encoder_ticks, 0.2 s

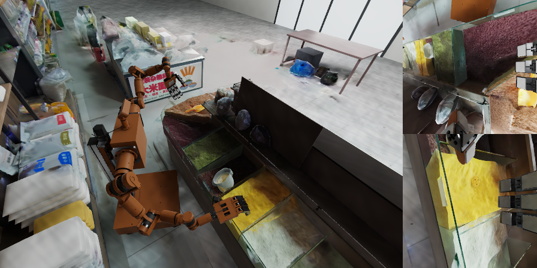R joints 120 -70 -67 -74 -89 -37 109, 684 -486 243, 9 28 -96, -79 61 10, 81, tips -132 -43 139, -182 -132 129, -161 -164 127, -137 -191 114. L joints -102 26 -111 97 -87 -119 59, 455 676 498, 63 -72 -29, -48 -6 -88, 121, tips -131 38 143, -216 178 106, -191 209 105, -162 233 93. Torso joints 512. Base. Head 0 41. Camera 397 -1055 1517, 11 71 -69, 99 -15 0
3413,1248,1282,1204,1036,1628,3292,81,-132,-43,139,-182,-132,129,-161,-164,127,-137,-191,114,891,2348,781,3149,1054,693,2721,121,-131,38,143,-216,178,106,-191,209,105,-162,233,93,512,0,0,2048,2048,2516

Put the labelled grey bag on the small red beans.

3413,1248,1282,1204,1036,1628,3292,80,-133,-43,139,-182,-132,129,-160,-163,127,-137,-191,114,891,2348,781,3149,1054,693,2721,121,-132,38,143,-216,177,107,-191,208,106,-161,233,94,512,2,-4,2035,2048,2515
